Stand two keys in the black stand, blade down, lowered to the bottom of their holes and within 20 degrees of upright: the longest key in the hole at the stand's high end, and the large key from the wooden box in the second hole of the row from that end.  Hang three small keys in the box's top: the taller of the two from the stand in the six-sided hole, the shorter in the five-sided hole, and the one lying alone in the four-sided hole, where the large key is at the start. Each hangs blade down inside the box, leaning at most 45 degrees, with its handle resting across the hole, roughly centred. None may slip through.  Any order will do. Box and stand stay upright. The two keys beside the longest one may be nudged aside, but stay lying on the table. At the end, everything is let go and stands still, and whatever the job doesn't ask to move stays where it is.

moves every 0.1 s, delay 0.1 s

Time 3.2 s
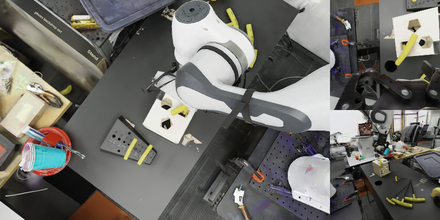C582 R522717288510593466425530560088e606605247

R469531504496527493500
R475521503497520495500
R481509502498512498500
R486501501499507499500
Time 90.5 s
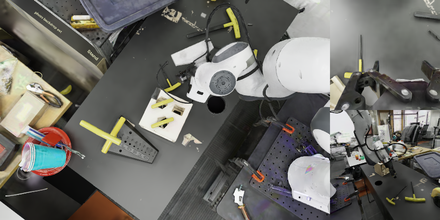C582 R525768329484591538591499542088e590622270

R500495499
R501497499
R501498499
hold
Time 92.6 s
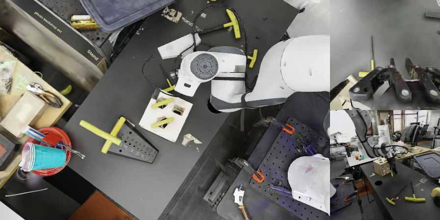C582 R517764327491596525591498541026e594622273

R464513490486499496500
R466515488488500496500
R468516488490500497500
R473514491493500498500
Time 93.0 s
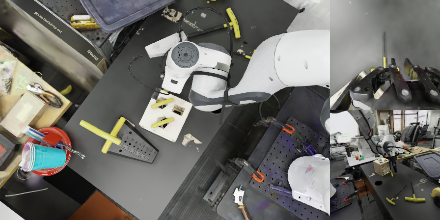C582 R510766322496599513591498542024e593626277

R479512494495500499500
R485508499497501500500
R489506501
R491504502
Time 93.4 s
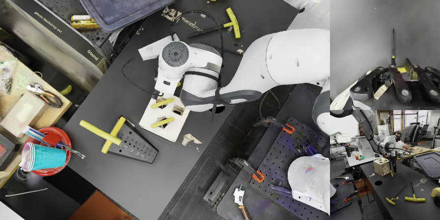C582 R506768320497600509590499543024e591630279

R491503502
R492502502
R492502502
R493503501
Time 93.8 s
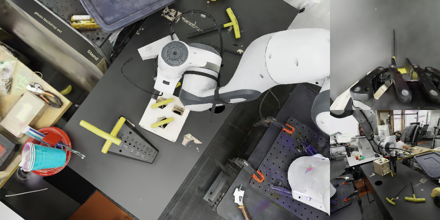C582 R505768320497600508591499542024e591630280

R495503501
R497502501
hold
hold
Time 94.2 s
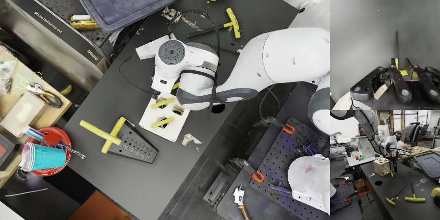C582 R503769320497600507591500542024e590632280

hold
R502499500
R502499499
R502499499
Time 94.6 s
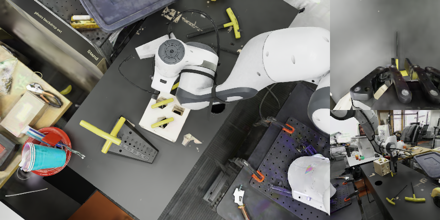C582 R503769321497600507591500542024e590632281

R501499499
R502499499
R502499499
R502499499
R502502499
R502504499
R502510498
R501516498
R500520499500499500500
R499522501
R498520503
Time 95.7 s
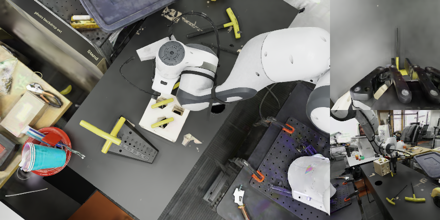C582 R504772319498600505591500542024e590633282

R496517506503499502500
R494513508503499502500
R494510508504499502500
R493507508504499501500
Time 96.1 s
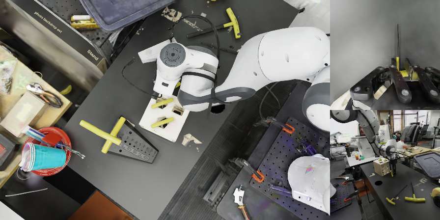C582 R505776318498600504591500542024e589635283

R493506508504499501500
R493505507503499501500
R493505507503499501500
R494505508503499501500
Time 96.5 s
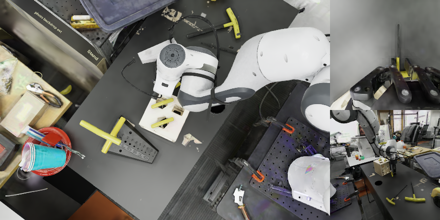C582 R505777318498600505591500542024e589636283

R494505506503500501500
R496504504
R498502502
hold
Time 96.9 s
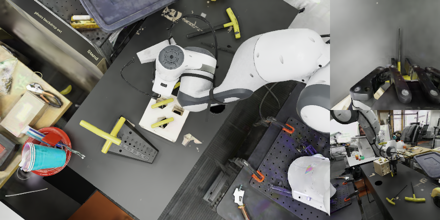C582 R503778320497600507591499543024e587637283

hold
hold
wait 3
R500499499499500500476
R500499499499500500476
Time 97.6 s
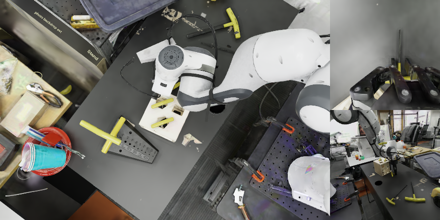C582 R503778320497600508591499542023e587637283

R500499499499500500479
R501499499499500500489
R501499499499500500495
R501499499499500500495
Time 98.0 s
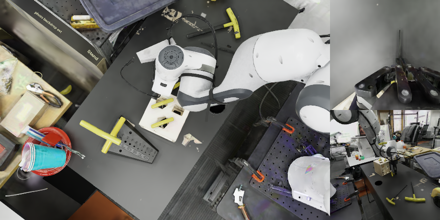C582 R503778320497600508591499542005e587637283

R501499499499499500495
hold
hold
R500500498
R501500498
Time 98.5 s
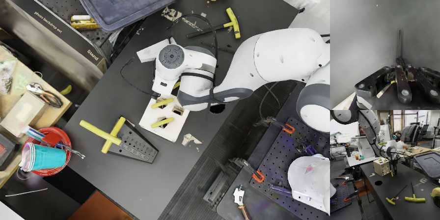C582 R503778320497600508591500542005e588637283

R501499499
R502498500
R504495507
R507493514
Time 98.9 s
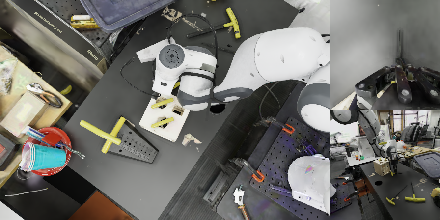C582 R503777321496600507590500543005e588637283

R511492527
R513491538
R514493546
R514496550
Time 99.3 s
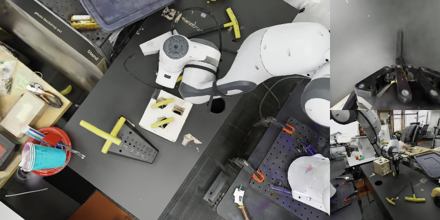C582 R507776328497600508590500544005e591637285

R512501547
R509505542
R504509531
R501511522
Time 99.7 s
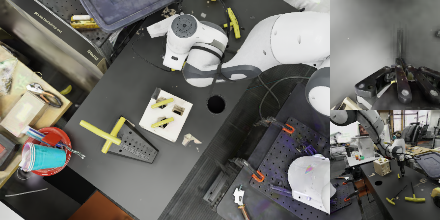C582 R512775343497600508590499543005e594639289

R497510512
R495508505
R495505502
R496502501
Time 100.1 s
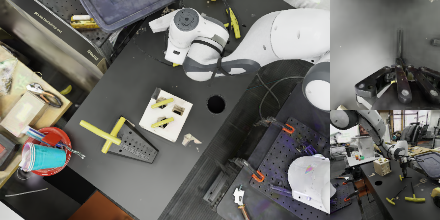C582 R513777347497600508590500543005e595642291

R496500501
R496500501
R497500501
R498501500
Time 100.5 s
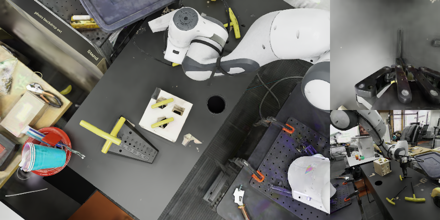C582 R513777347497600507590500543005e595643292

hold
hold
hold
hold
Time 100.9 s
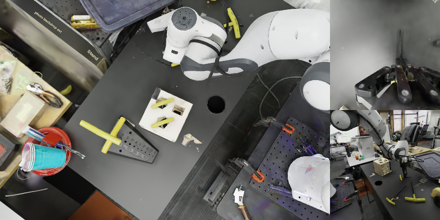C582 R512778347497600507590500543005e594643292

hold
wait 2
R501500501501501500540
R500499501501500500540
R500497500501500500540
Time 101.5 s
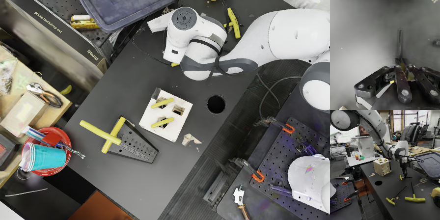C582 R512778347497600507590500543012e594643292

R500495500501500500540
R500490499501501501540
R501484499502501501540
R503479495505501502540
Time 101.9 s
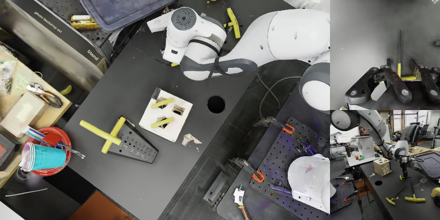C582 R512777347497600507590500543047e594643291

R505476491507501504536
R509477485511501506527
R514479481515501506519
R518482477516500506510
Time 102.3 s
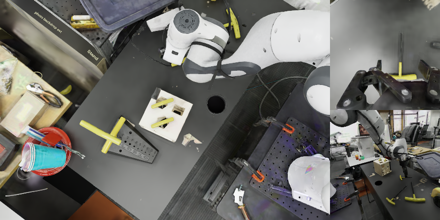C582 R510773347493599514590501543082e594639288

R519485474516500507500
R518486474515500507500
R517488474514501507500
R514490477510501506500
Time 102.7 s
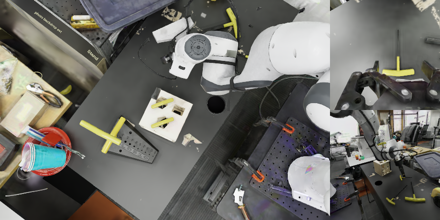C582 R513770344487594530590498544088e591632280

R511491479507501505500
R509493483503501504500
R508495487501501503500
R507496489
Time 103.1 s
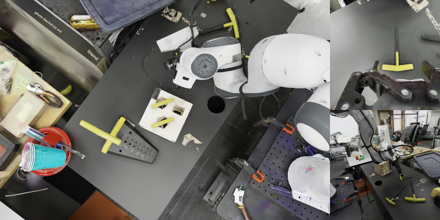C582 R515768341485591539590497543088e586629273

R507497490
R507498489498499502500
R507498489498499502500
R506498490
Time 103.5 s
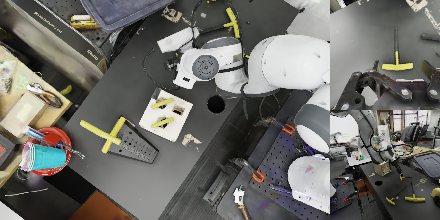C582 R515768340484591539590498543088e586628273

R505498494
R503498497
hold
hold
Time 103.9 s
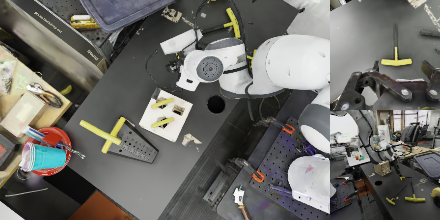C582 R517768338483591538590499543088e587627272

R498501500
R497501500
R498502500
R498502501
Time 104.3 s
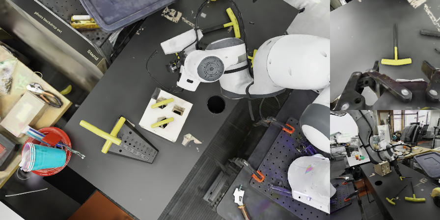C582 R517767338483591538590500543088e587626272

R499502501
R499502502
R499502502
R499501502
R499504502
R499507503
R498516505
R497524508501499500500
R495528510
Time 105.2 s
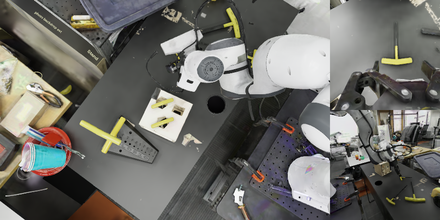C582 R517769337483591537590499543088e587627273

R494530511
R492526509
R491521508
R491514507
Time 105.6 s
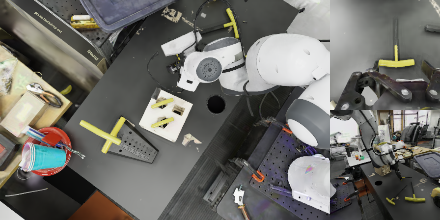C582 R517776339483591537590499543088e583633275

R492509506
R494505505
R495503504
R496502504
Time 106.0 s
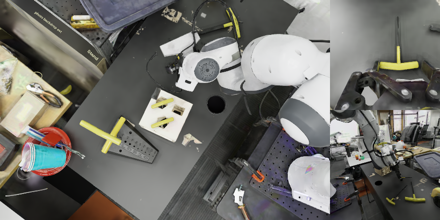C582 R516779340483591537590499543088e582635276

R496501503
R496501503
R496501503
R496501502
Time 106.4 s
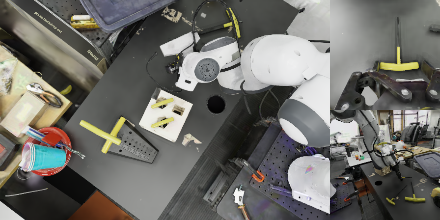C582 R516779340483591538590499543088e581636276

R497501502
R499501501
hold
hold
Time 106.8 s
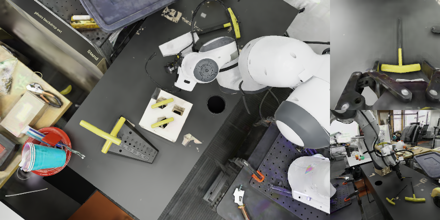C582 R515779341482591538590499544088e580636276

hold
hold
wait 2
R500499500500500500460
R500499500500500500460
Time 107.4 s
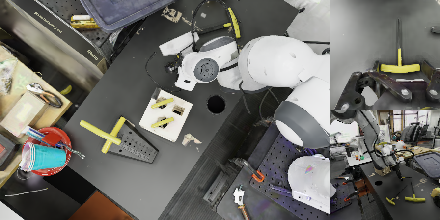C582 R515780341482591538590499544086e580637276

R500499500500500500460
R500500499499500500460
R500500499499500500460
R500500499499500500460
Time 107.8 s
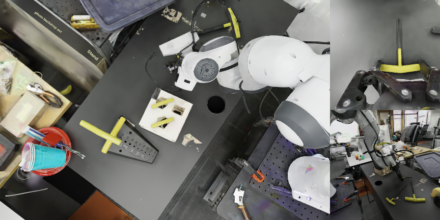C582 R515779341482591538590499544079e580636276

hold
hold
hold
hold
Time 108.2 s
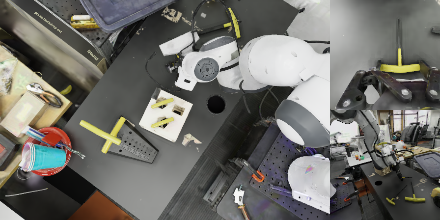C582 R515779341482591538590500544079e580637276

R501497499
R501495499
R502487498
R503479497
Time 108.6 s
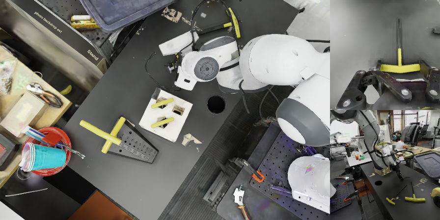C582 R514779341481591537590501544079e581636277

R505466490498503496490
R508456482497505494490
R511444468493507491490
R515436457490508489490
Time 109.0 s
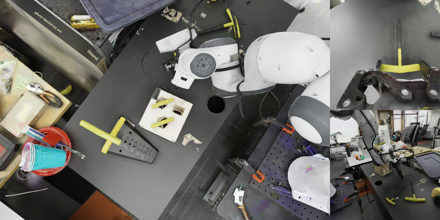C582 R512772339484592535591500541079e586631276

R518431446485509487490
R520428441482509485490
R521428438479509485490
R520430438477508485490
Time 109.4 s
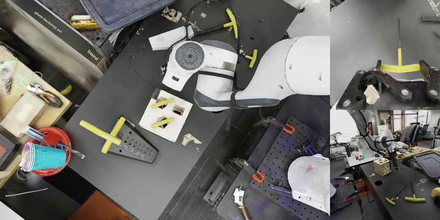C582 R513752325498598520595496532079e596618269

R518434438473507485490
R513436440470506486490
R507442441466505488490
R502448442462504489490
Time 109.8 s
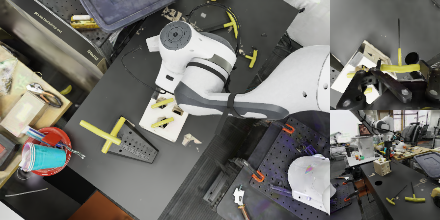C582 R517732305513599492596490527079e602611260

R498460443459502491490
R494470445457500492490
R490485453460498495490
R487495460463498496490
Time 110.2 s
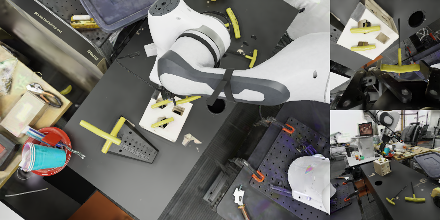C582 R519717286521587455595492530079e601613263

R488501473471498497490
R490503482479498498490
R492502491487499498490
R495499496493500498490
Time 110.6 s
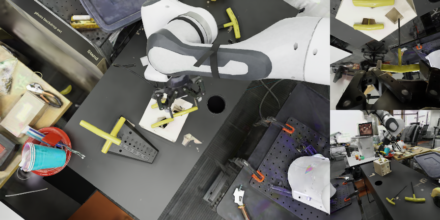C582 R516718277524571433594500533079e597620272

R497497499496500498490
R498496500
R499496500
R500498499
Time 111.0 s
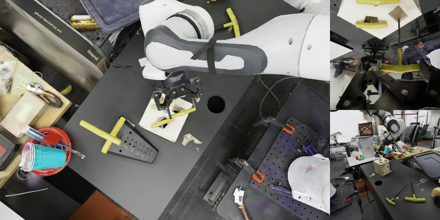C582 R515717277524568431594501534079e596623275

hold
hold
hold
hold
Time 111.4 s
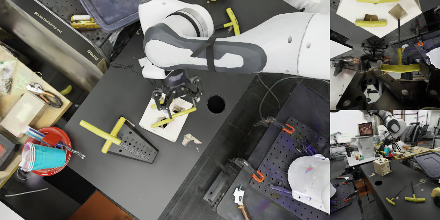C582 R516717276525567430594501534079e596623275

hold
hold
hold
hold
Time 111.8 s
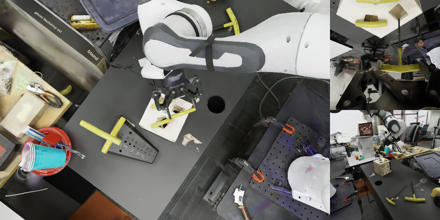C582 R515717276525566429594500533079e595624276

hold
R501500502
R501500502
R501502503
R501505503
R500514506
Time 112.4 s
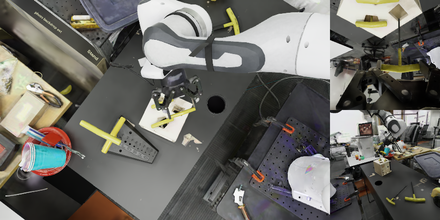C582 R515717276525566430594500533079e595624276

R499523508499500500490
R497538511
R494550514
R493557516
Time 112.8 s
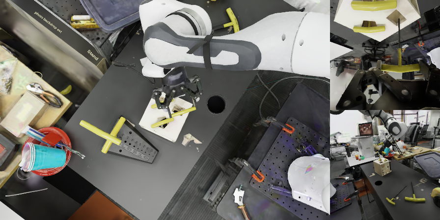C582 R516722278525565428595499532079e594626278

R492558517501497502490
R493549516501497502490
R493540514502497502490
R494527512502497502490
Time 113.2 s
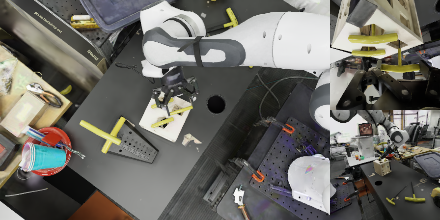C582 R515736281525564427595498531079e590634283

R495519510503497503490
R496512509503497503490
R498508508503497503490
R499507507503497503490
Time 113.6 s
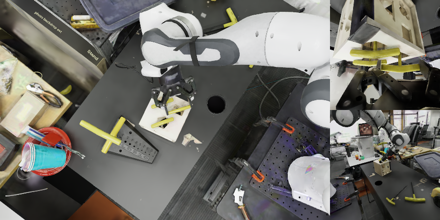C582 R514741282525563426595499531079e589638285

R499507506503497502490
R500507506503497502490
R500507506503497502490
R500507504502497502490
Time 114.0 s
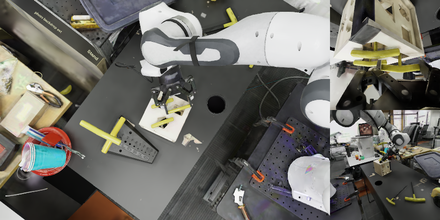C582 R513741283525564427595499531079e589638285

R499505503
R499503501
hold
hold
